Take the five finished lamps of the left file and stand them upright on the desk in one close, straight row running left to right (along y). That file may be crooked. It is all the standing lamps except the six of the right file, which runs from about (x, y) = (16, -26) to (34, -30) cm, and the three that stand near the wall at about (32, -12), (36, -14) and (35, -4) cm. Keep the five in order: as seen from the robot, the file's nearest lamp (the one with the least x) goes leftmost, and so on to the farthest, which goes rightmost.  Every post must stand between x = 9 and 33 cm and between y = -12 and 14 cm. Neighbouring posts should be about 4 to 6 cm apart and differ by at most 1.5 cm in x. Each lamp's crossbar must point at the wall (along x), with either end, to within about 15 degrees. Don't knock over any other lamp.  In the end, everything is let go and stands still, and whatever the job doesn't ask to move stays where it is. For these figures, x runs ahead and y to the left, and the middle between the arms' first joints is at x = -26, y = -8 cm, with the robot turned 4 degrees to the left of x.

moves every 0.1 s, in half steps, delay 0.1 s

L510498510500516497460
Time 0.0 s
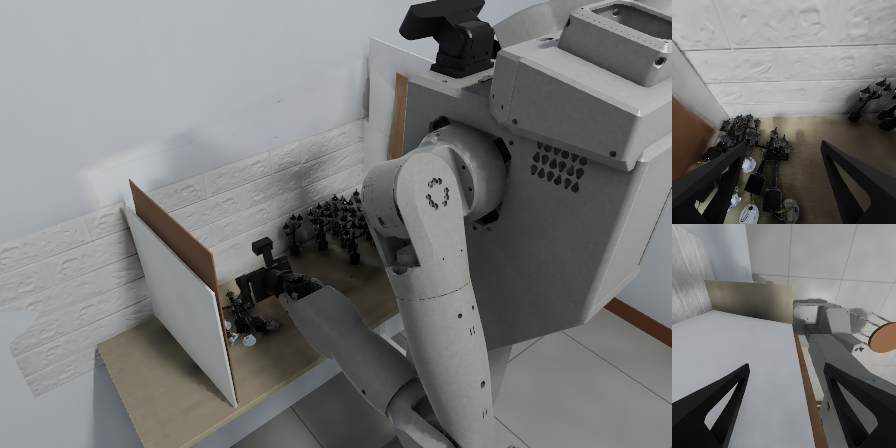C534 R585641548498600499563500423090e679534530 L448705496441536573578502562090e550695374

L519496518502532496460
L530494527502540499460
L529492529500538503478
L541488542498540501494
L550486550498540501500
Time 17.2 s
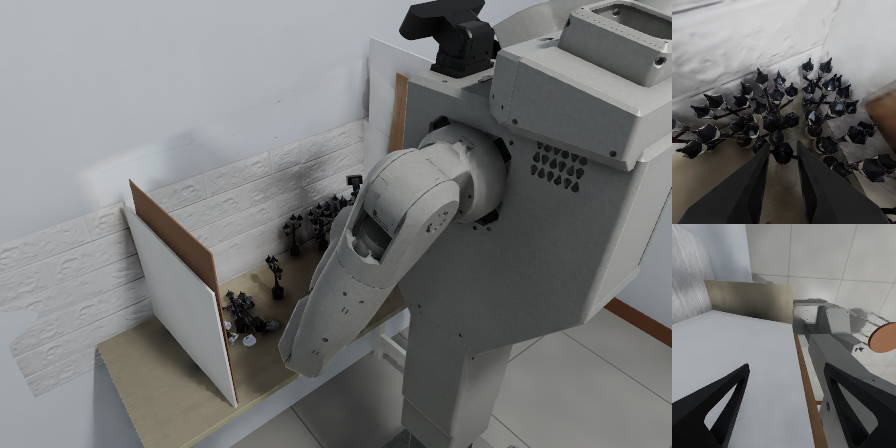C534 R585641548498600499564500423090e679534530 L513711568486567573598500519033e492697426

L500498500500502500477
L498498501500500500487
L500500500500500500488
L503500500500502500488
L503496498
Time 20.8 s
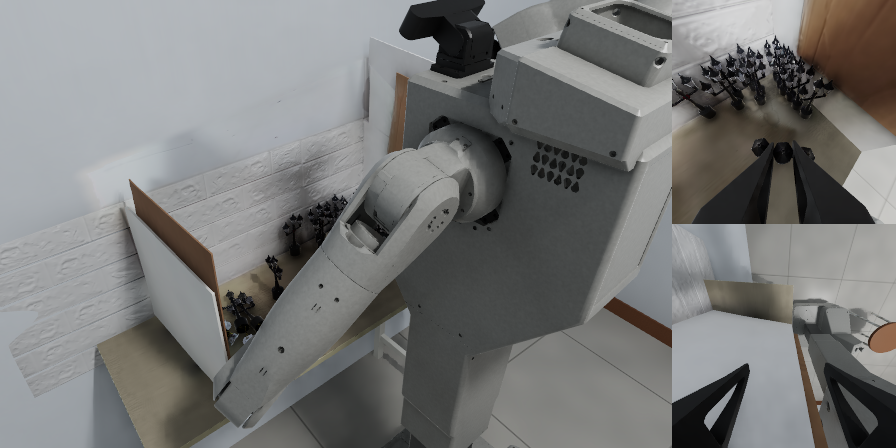C534 R585641548498600499564500423090e679534530 L525707526508556583600500490022e466682387

L499496488504508499490
L501496484504510499490
L501500482504510499490
L501500482504510499490
L498500484504508499490
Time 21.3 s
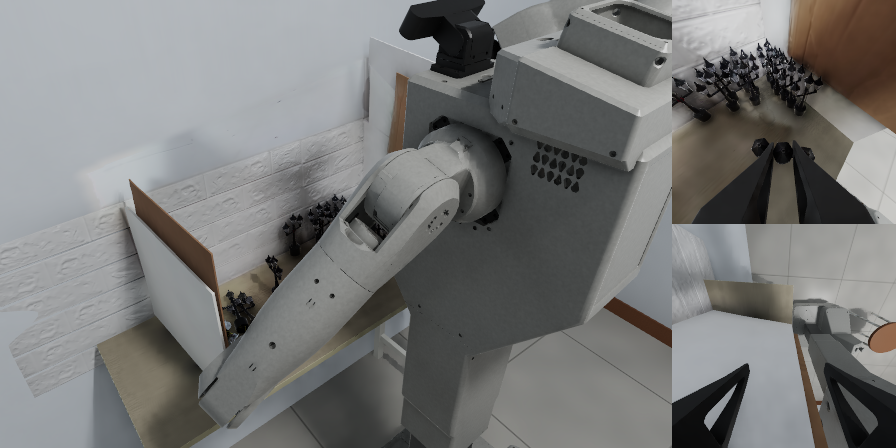C534 R585641548498600499564500423090e679534530 L525706523515552584599500483022e462678383

L499500488
L501500494
hold
L504498499
L506498501
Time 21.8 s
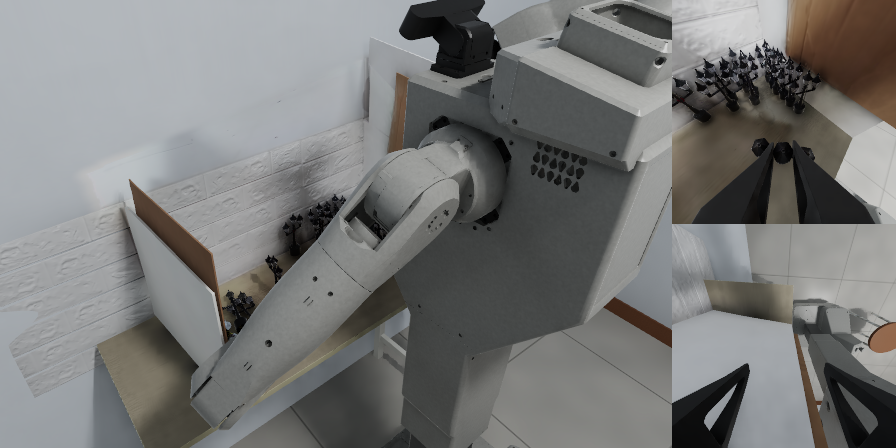C534 R585641548498600499564500423090e679534530 L524706521517551584598500481022e461676382

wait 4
L500498503e498500501
L500492510503504500490e501504504
L501484522507506502490e506508508
L497476532511508502490e511514512
L501468542513512500490e516518515
L500462547516514501490e520522520
L500460550517514502490e524526522
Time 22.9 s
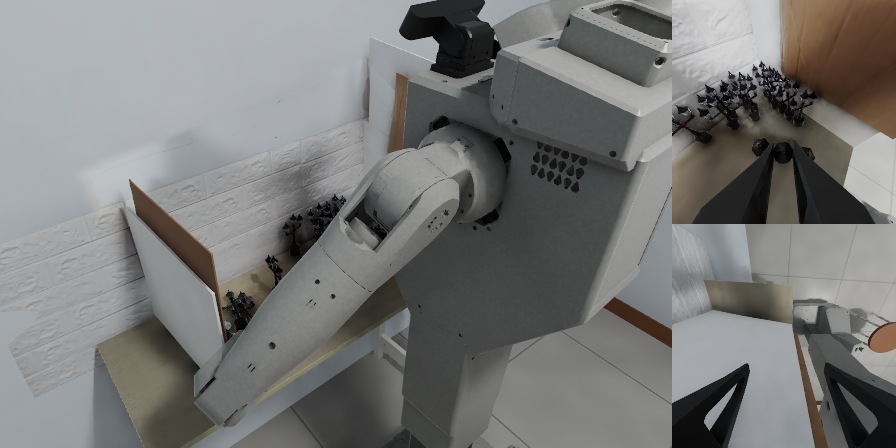C534 R585641548498600499564500423090e679534530 L523697530524542587596505471022e462678385

L500460550517516502490e530530523
L495456551515518504490e533532525
L490456550516518505490e536532528
L483460545516518508490e537532530
L475468541512518509490e541532529
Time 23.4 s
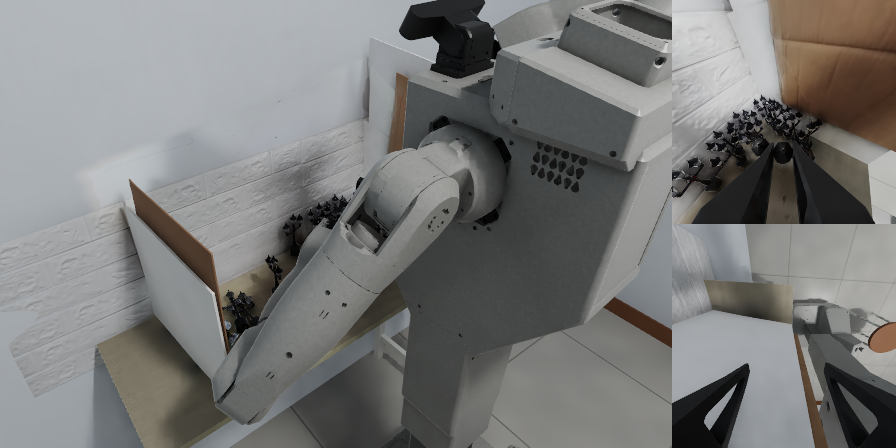C534 R585641548498600499564500423090e679534530 L521686542537531587589516457022e469685392

L467472537508516511490e543532531
L461480531504516512490e545532531
L455490523501516512490e548532531
L445500516497512512490e549530529
L440510507494510512490e550528527
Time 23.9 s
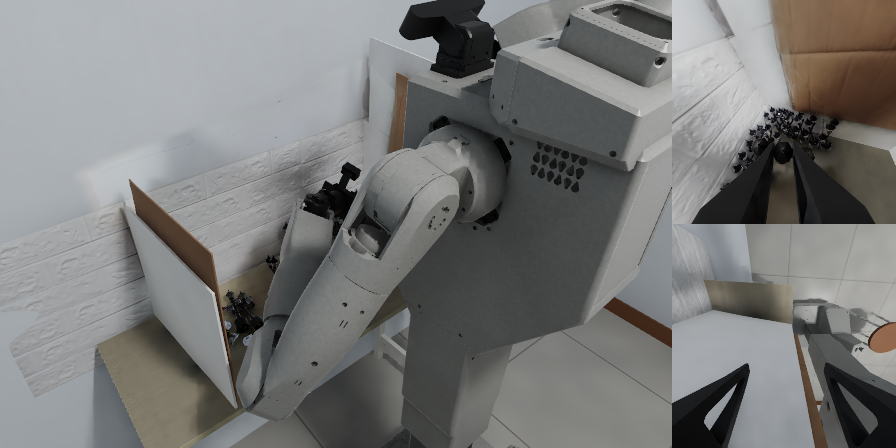C534 R585641548498600499564500423090e679534530 L509680549546534582578529444022e478692400

L438520497490510510490e552526526
L433528487486508508490e551526525
L433538480482506506490e551522525
L434542472478504504490e550520523
L437546465477502502490e548518521
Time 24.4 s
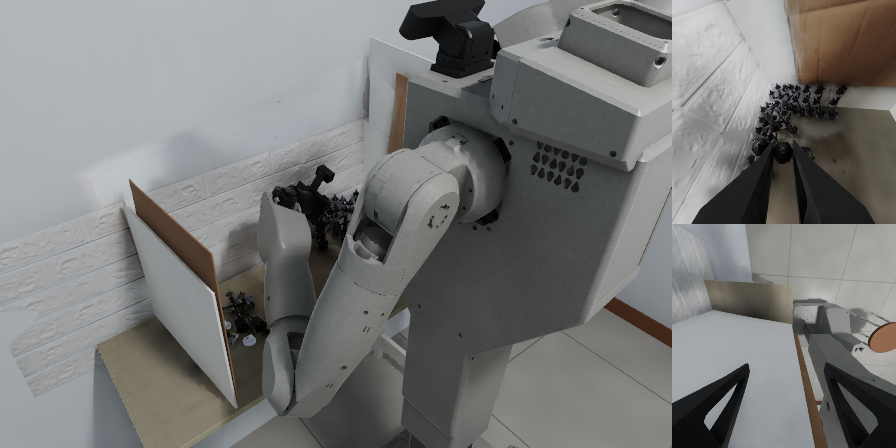C534 R585641548498600499564500423090e679534530 L490687545548550572570528435022e489697406

L442546459476502498490e547516520
L450548453476502495490e545514517
L456548451478500494490e541514515
L463546450478500494490e538512511
L471542451480500493490e534510512
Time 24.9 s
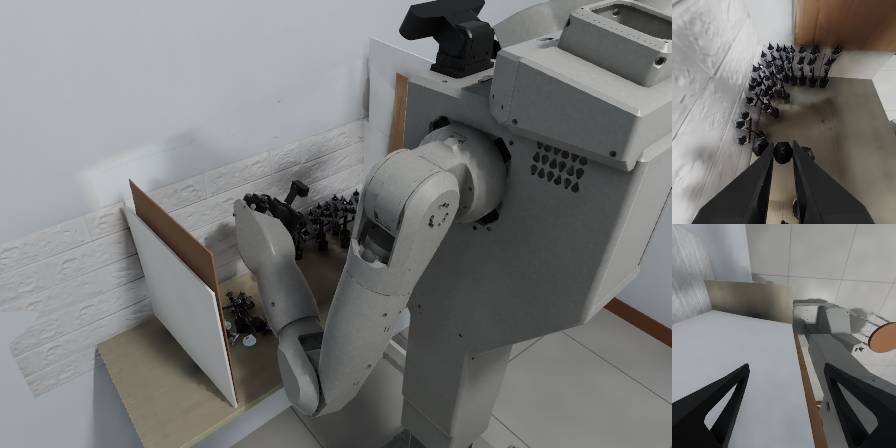C534 R585641548498600499564500423090e679534530 L476697532549563560570512429022e497700410

L479534458484500492490e530508510
L487528465487500492490e525506506
L491522474488500494490e518504504
L496514485494498495490e511502502
L501508494e507502500
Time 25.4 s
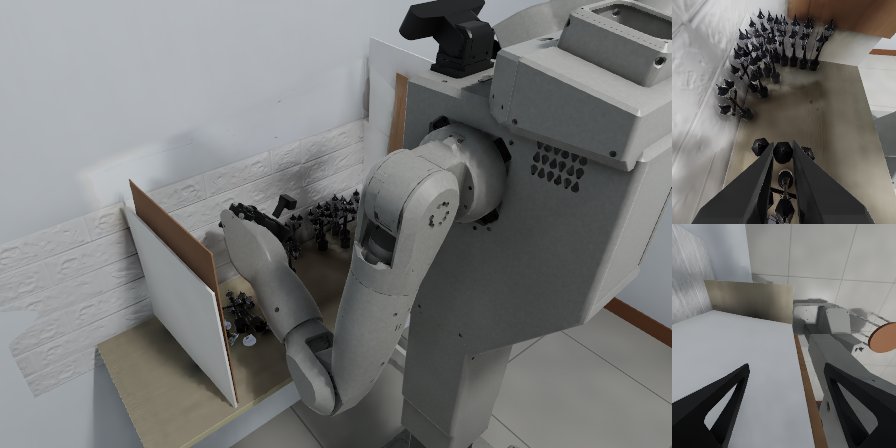C534 R585641548498600499564500423090e679534530 L472703525552567552570502428022e502701412

L503506498
L503504498
hold
hold
hold
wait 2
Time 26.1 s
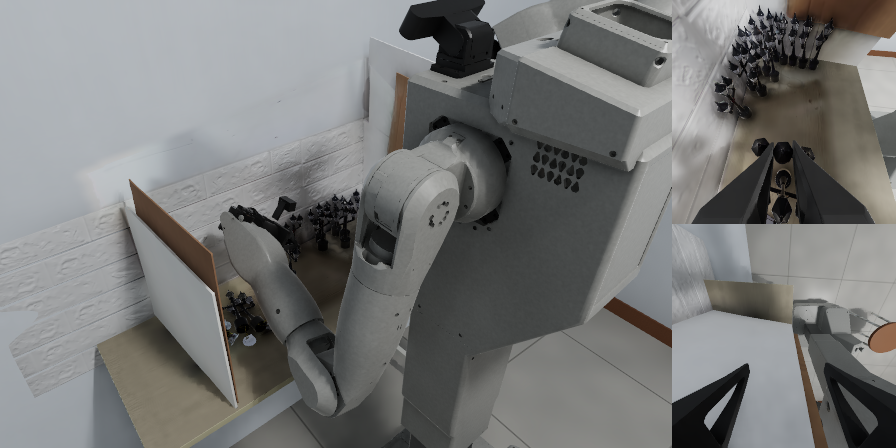C534 R585641548498600499564500423090e679534530 L472703524552567553570501429022e502701411

hold
L502510499
L502518499
L503522498e468492467
L503520498e453488457
L500520490
L483520488
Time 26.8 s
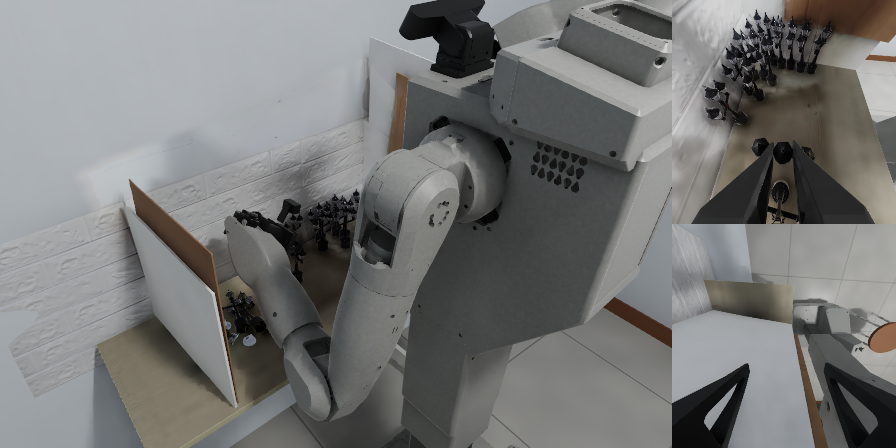C534 R585641548498600499564500423090e679534530 L474707525553566553570501429022e499701407

L494518495e467488472
L504514499e463486470
L501510492
L480504493
L493500498
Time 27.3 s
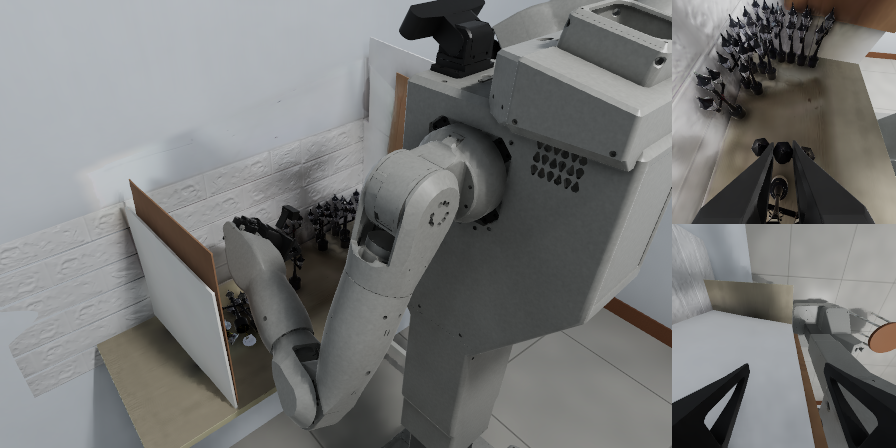C534 R585641548498600499564500423090e679534530 L473710524553566553571501429022e495699402

hold
hold
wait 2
L500500500500500500514
L500500500500502500512
L500500500500500500509
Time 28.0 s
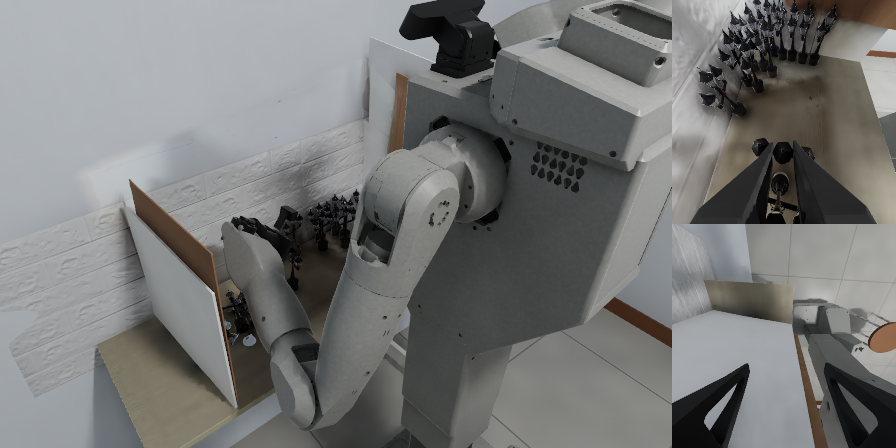C534 R585641548498600499564500423090e679534530 L473710524553566553570500429032e494699402

hold
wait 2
L500482500
L500466500
L512458519e464488505
L519458538e456486518
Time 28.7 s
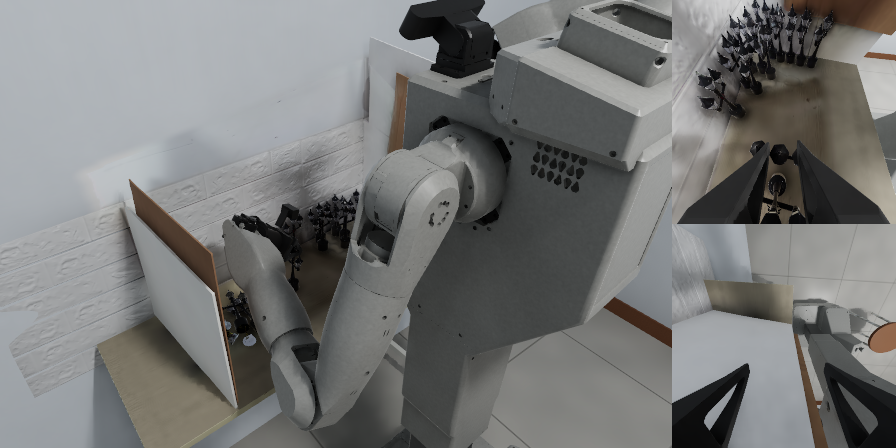C534 R585641548498600499564500423090e679534530 L475707525553566553571499429033e493698404

L523468555500504503500
L525476564501506502500
L530480567503506500500
L537482567503508498500e479490556
L535484567502512499500e470484557
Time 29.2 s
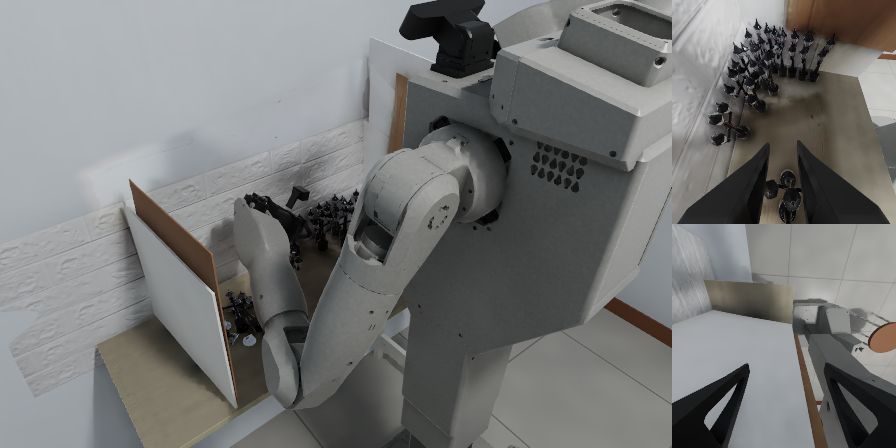C534 R585641548498600499564500423090e679534530 L483702538556566550567500426033e487696413

L530482567502514499500
L520480567502514503500
L531482569502516503500
L544482569501518502500e477476572
L541482569500510500500e480476567
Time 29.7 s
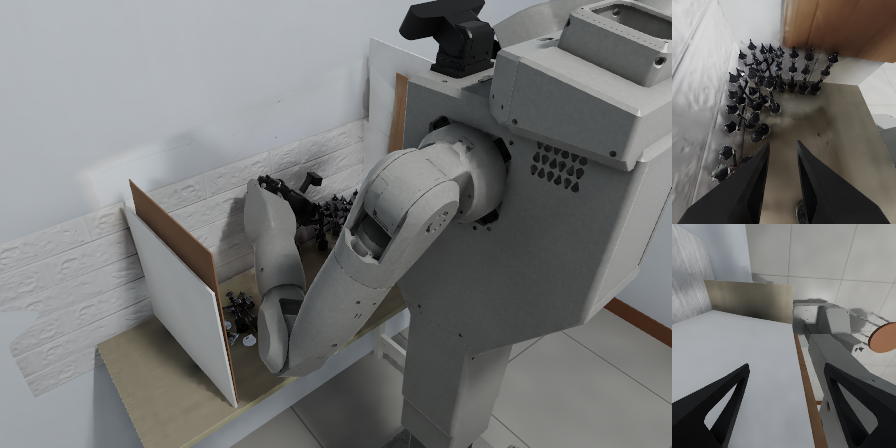C534 R585641548498600499564500423090e679534530 L493700553562567541556499417033e483693428

L530480567501506502500
L521484559
L515490536
L523496528
L520502527e494492519
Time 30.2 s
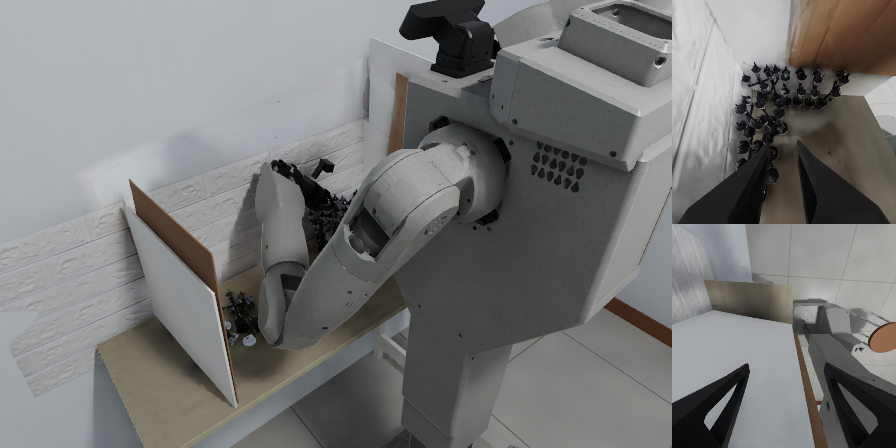C534 R585641548498600499564500423090e679534530 L498697564563567540553500415033e481689440

L520504527e494490519
L514498522
L503494518
L506500515
L510504513
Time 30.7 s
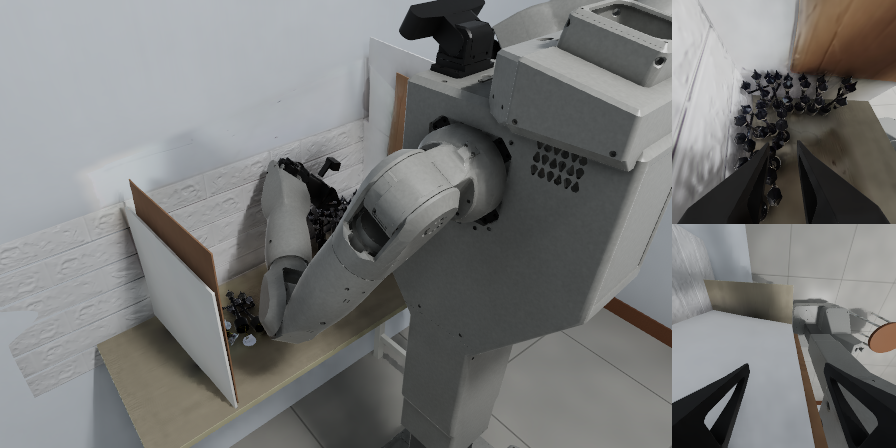C534 R585641548498600499564500423090e679534530 L502699569563567540553500415033e482689443

L510506513
L511506512
L511506512
L506504508
L504500505
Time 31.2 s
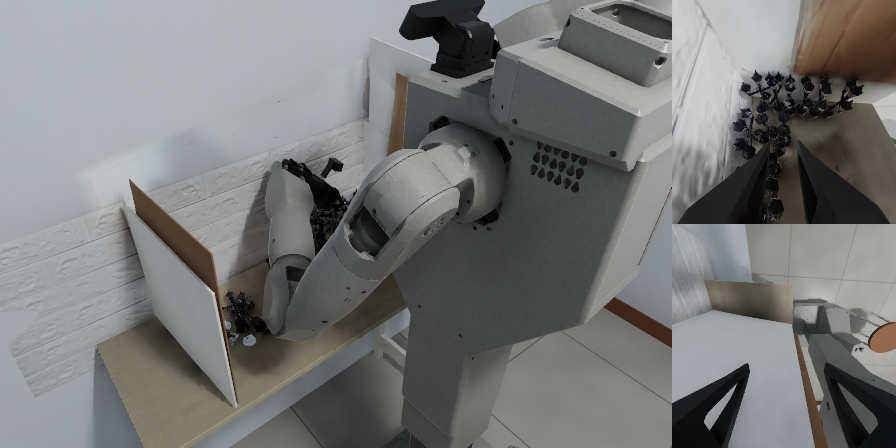C534 R585641548498600499564500423090e679534530 L504701570563567540554499416033e483689444

hold
L500498503
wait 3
L508508504500498500500
L515520506500496500500
L526534508500496500500
L532538509499496498500
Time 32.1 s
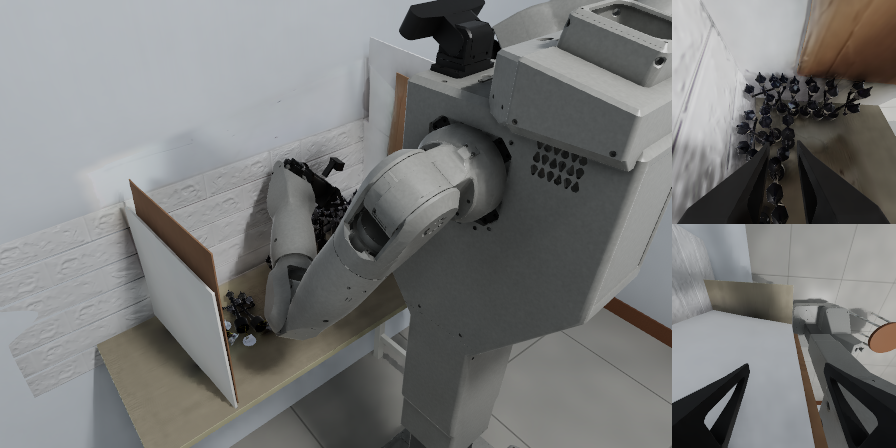C534 R585641548498600499564500423090e679534530 L504702573560567543556502417033e485689445

L524532502
L520528500
L515524504
L511518504
L511514502
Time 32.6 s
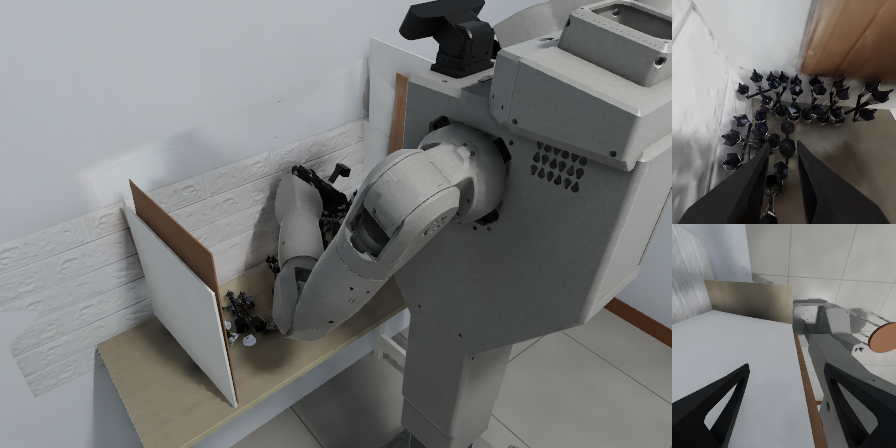C534 R585641548498600499564500423090e679534530 L509708575560567543557501418033e488691446

L511516502
L507514500
L508510497
L505504496500500500477
L503504498500500500477
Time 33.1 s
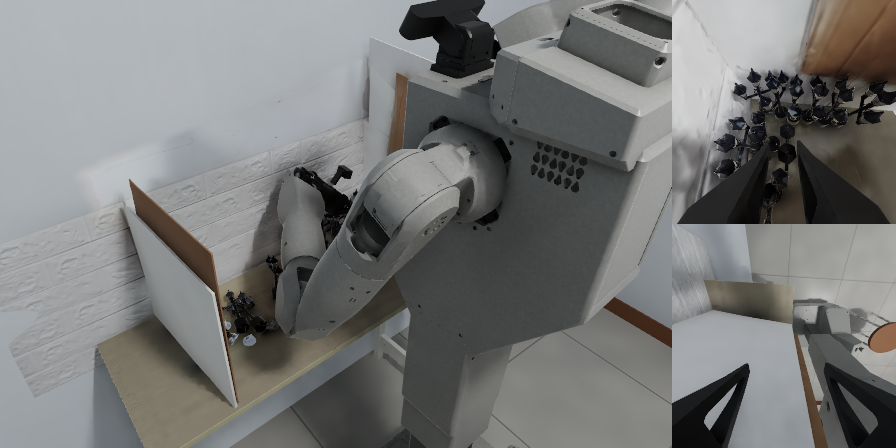C534 R585641548498600499564500423090e679534530 L510709575561567543557501418021e489691446

L502504496500500500488
L503504498500500500489
L500502497500500500489
L502502499499500498489
L500496497
L502490496
L504484492
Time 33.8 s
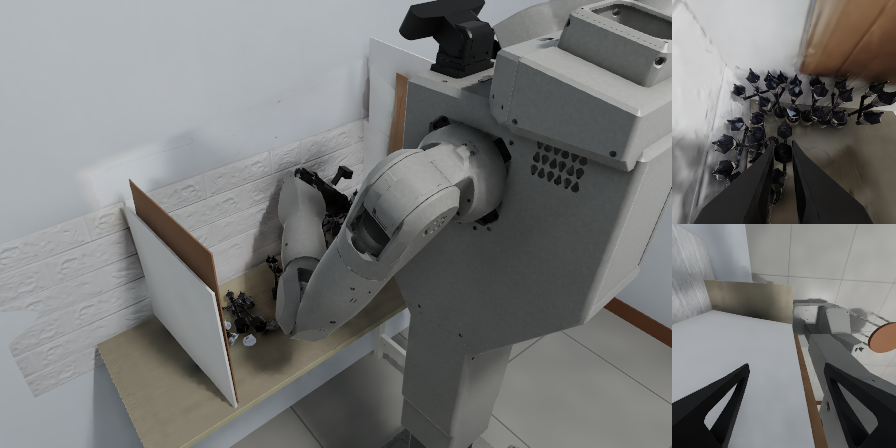C534 R585641548498600499564500423090e679534530 L510709575561567543557501418021e490691446

L504480492
L502484496
L500492500
L497496500
L497496500
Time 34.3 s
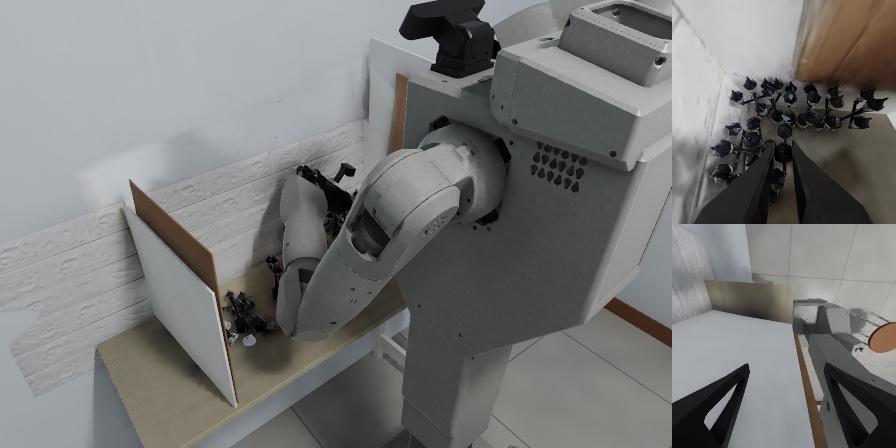C534 R585641548498600499564500423090e679534530 L512707574561567543557501418021e490691445

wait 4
Le498500497
L496496501504494499490e496502491
L491492502506488498490e492504479
L486490498508482497490e488506467
L481494492508478494490e484508455
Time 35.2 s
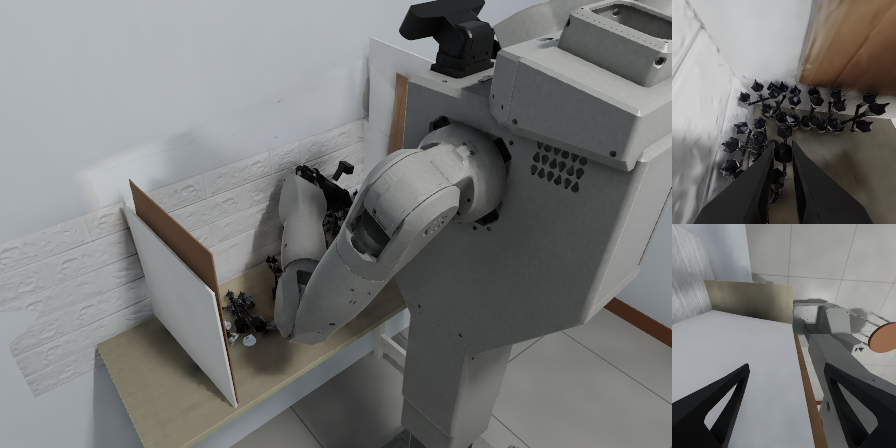C534 R585641548498600499564500423090e679534530 L510704575559564550563503422021e488692441

L479494486510474493490e483508443
L474494479508470494490e481508437
L471494471506468495490e479506431
L468494464504466495490e478504427
L468498457501466494490e478502424
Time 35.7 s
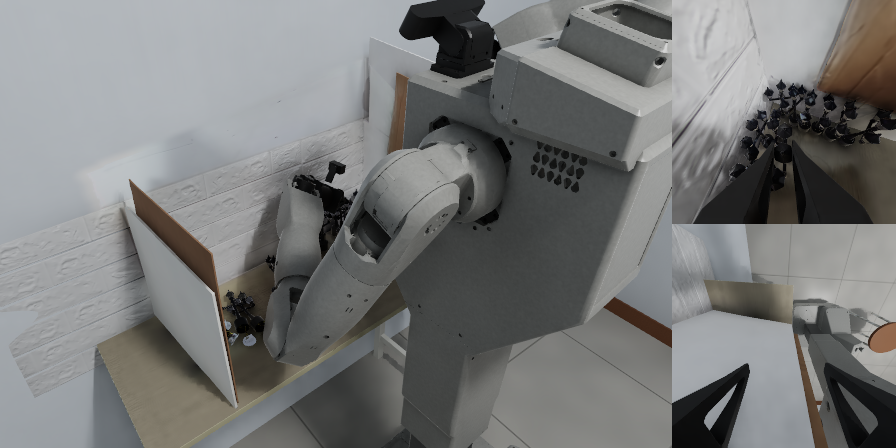C534 R585641548498600499564500423090e679534530 L503700572546556569582504443021e483693428

L467502449499466496490e479500421
L471506441496468498490e479496421
L474510435493470498490e479494421
L476512431492472499490e480490423
L479514428488474501490e482488429
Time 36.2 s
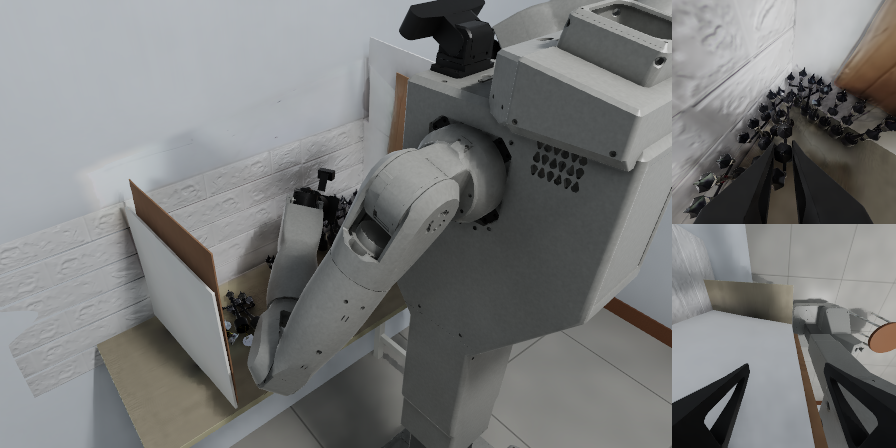C534 R585641548498600499564500423090e679534530 L495700559525557578595500469021e478692411

L485516429487478502490e484488435
L489514436488482501490e484486442
L491512442490486503490e487486450
L492512449491488504490e491488457
L496508461492492503490e493492468
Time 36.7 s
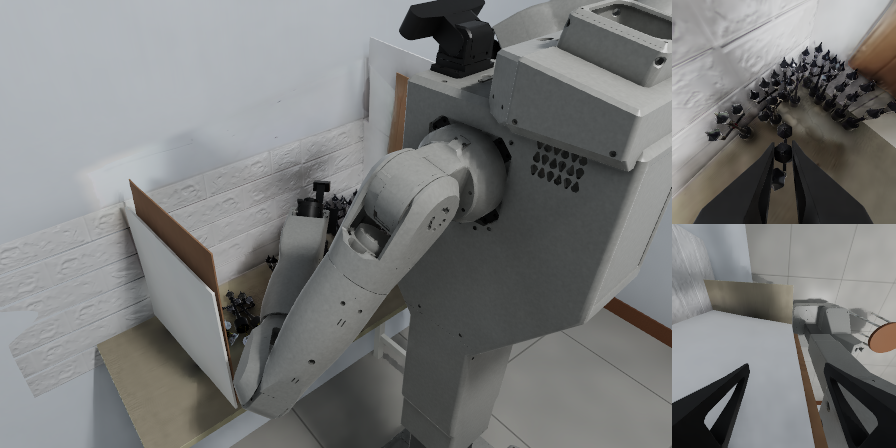C534 R585641548498600499564500423090e679534530 L491702544511564576599501485021e475690398

L502508476496496501490e496494481
L502504489e498498491
hold
hold
hold
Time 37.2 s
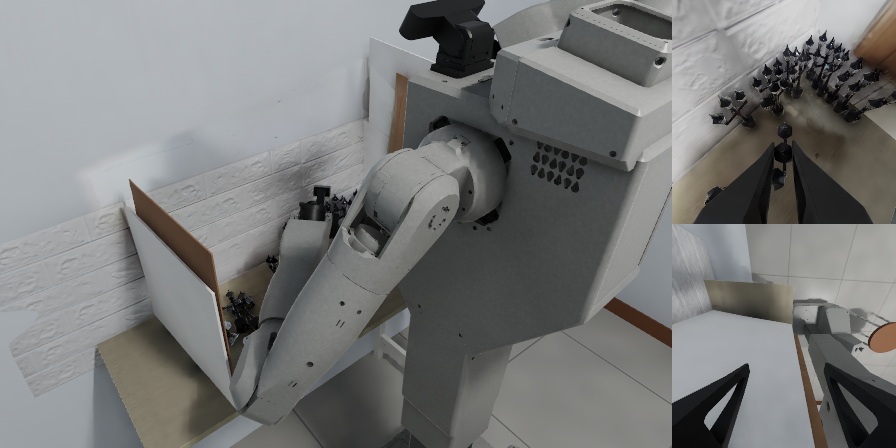C534 R585641548498600499564500423090e679534530 L492703541510566574599501486021e476690394

hold
L495502496499484498490
L487504492499468498490
L492508486500460497490e579536489
L512512483501464494490e576532491
L499510478501464494490
L474502479502460499490
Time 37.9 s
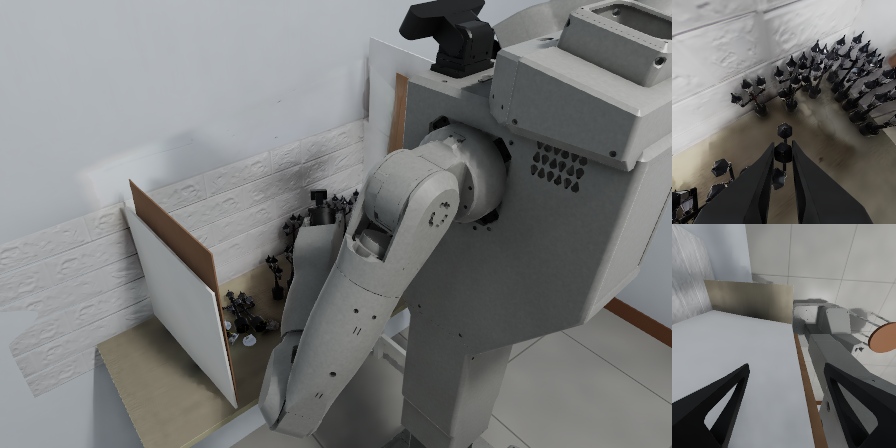C534 R585641548498600499564500423090e679534530 L486705537485566573598502518021e490696393

L480506477500460497490e566522498
L496506481501462494490e560518503
L491506484501464494490
L472502483501460502490
L498504494502476496490
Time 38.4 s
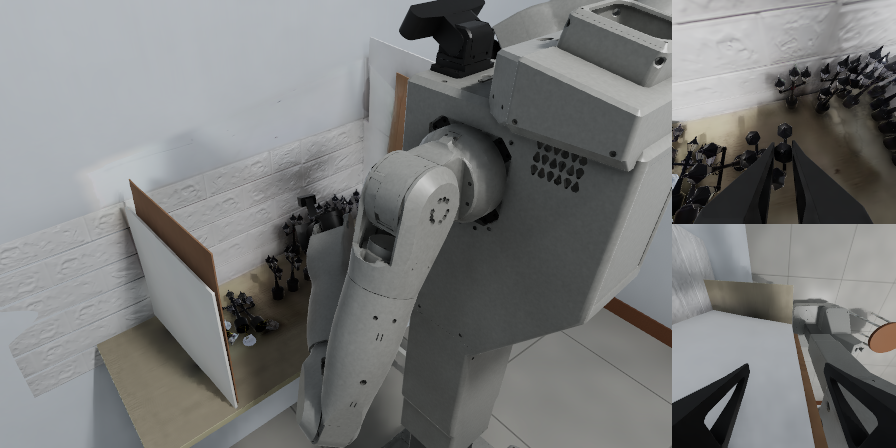C534 R585641548498600499564500423090e679534530 L477705531459566563585503552021e506701393

L512512499502482493490
L498514497500480497490
L488514494500476500490
L500516500502488499490e560506513
L505514504e548504507
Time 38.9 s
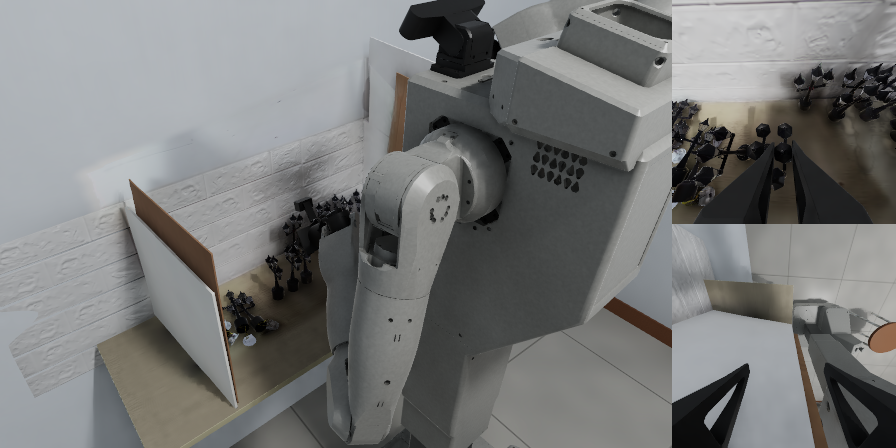C534 R585641548498600499564500423090e679534530 L477707530452566558577501564021e518703396

L506520498
L504516499
L500508500
L500504500e512500503
L498504501e511500504
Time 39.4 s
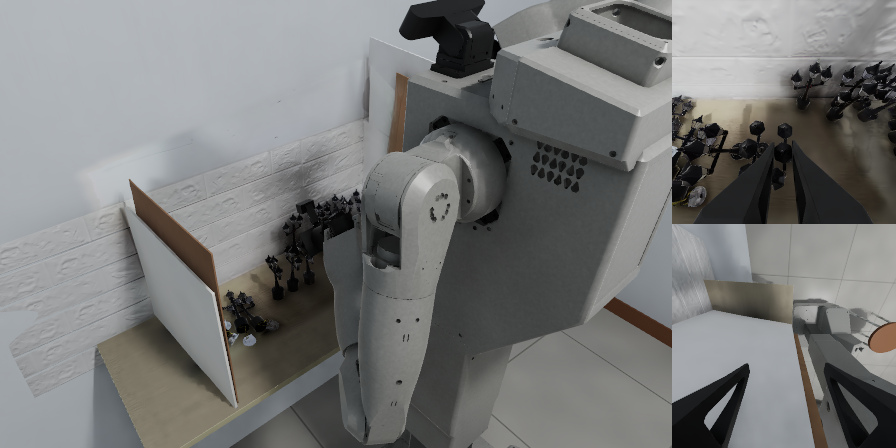C534 R585641548498600499564500423090e679534530 L478709531452566558577500564021e523703396

L499506498
L502506499
L502504499
L500504500
L500504500
hold
L502504499
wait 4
L500502500499500498514
L502502499499500498513
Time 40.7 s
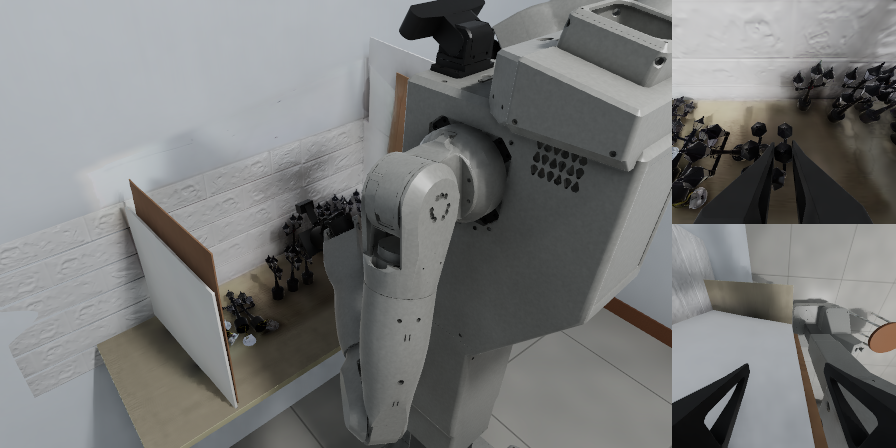C534 R585641548498600499564500423090e679534530 L478709530452566558577500564022e524703397

L502502499500500500511
hold
hold
L504498505
L502498503
L506484498
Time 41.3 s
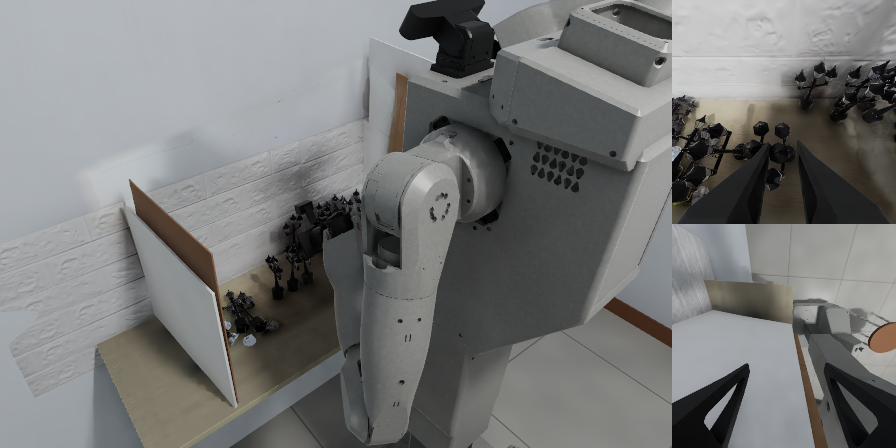C534 R585641548498600499564500423090e679534530 L477710530451566557576501565033e525703396

L510468493
L515446496504508502500
L516428505509514506500e493500498
L523438520510520507500e476500501
L520458527510518510500
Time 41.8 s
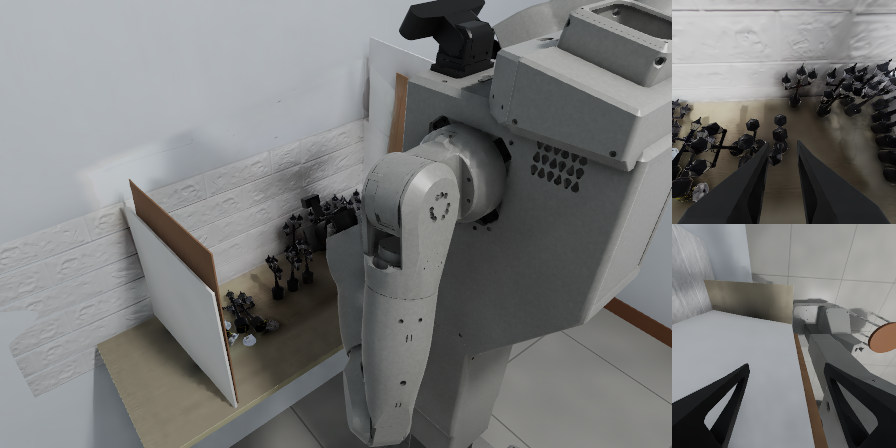C534 R585641548498600499564500423090e679534530 L484702530457565563582498557033e524703396

L520472527507516510500
L504472522507510510500
L500472520508508507500
L502478519508508507500
L503480518508508507500
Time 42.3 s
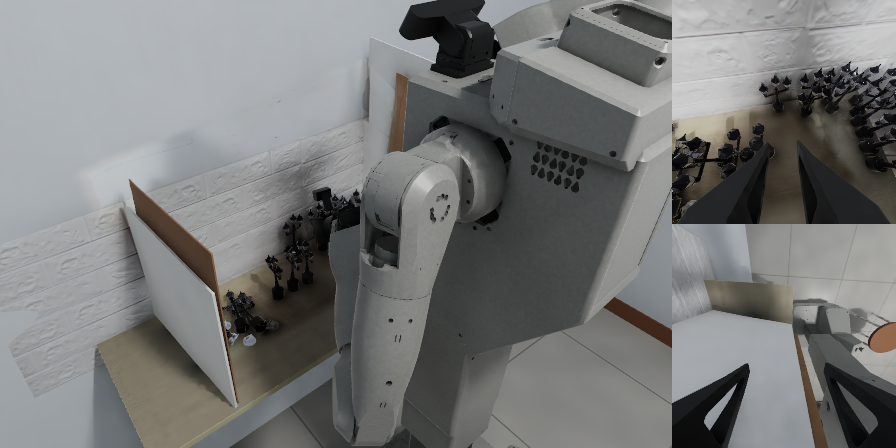C534 R585641548498600499564500423090e679534530 L490701535464562570589499546033e517703395

L501482514506506505500
L497480512506506505500e451494501
L499480516506506505500e446492501
L495480514508506507500
L486478511506502508500
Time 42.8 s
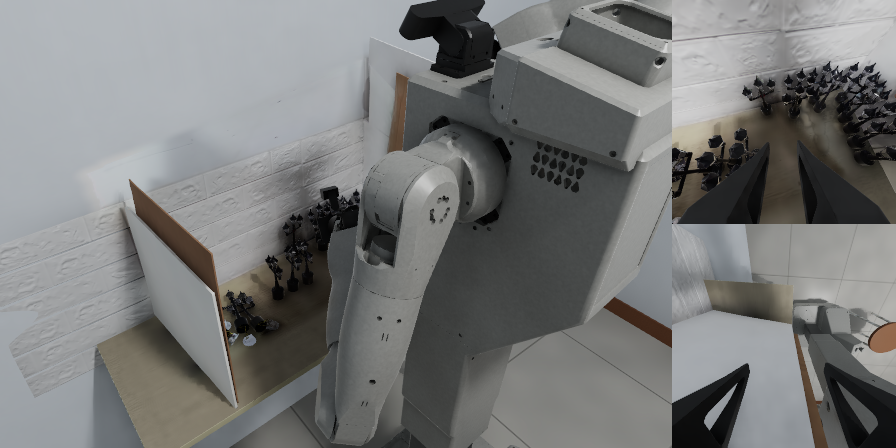C534 R585641548498600499564500423090e679534530 L493701538469559574592499540033e511702394

L489480506504500505500
L494482505
L492482503
L492482503
L492482503
L495486504
L494490502
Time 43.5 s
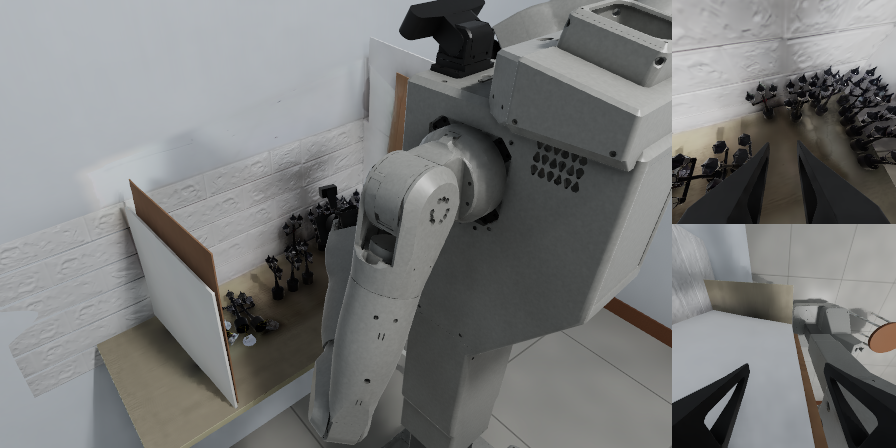C534 R585641548498600499564500423090e679534530 L493699539468558575592499539033e508701395

L496496501
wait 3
L500500503e500500500
L503498510503502500500e495500504
L507498520504508499500e490500510
L510500530504512499500e485500516
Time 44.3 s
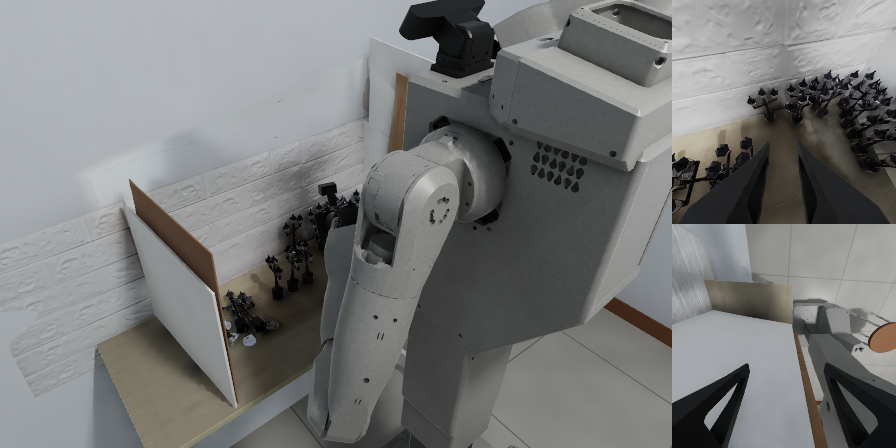C534 R585641548498600499564500423090e679534530 L493698540470556577593499537033e507701396

L511502539504514499500e481500524
L514500549506518501500e475498531
L515496556508520501500e470498537
L515496561508522501500e468496541
L518496561506526501500e463494545
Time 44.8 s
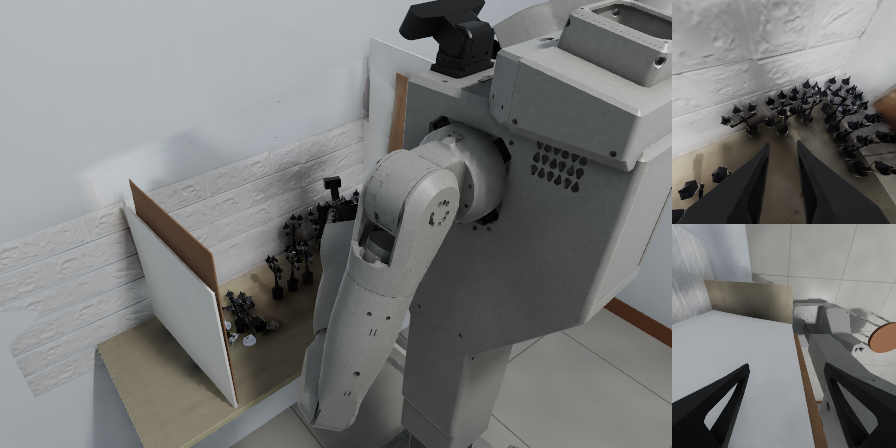C534 R585641548498600499564500423090e679534530 L498698552483552583598498521033e501701403

L519496563504528502500e461492549
L518494564505530504500e458490551
L519496563505530504500e458486551
L518498561505532504500e457484552
L517498557502534503500e456482555
